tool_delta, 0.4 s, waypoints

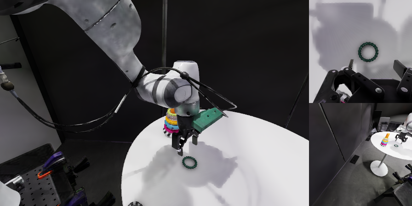R 130 457 445, 10 99 -14, -76 -1 -65, 88. Camera 528, -1 48 88, 100 1 0

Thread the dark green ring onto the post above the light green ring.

R502491548501480500500
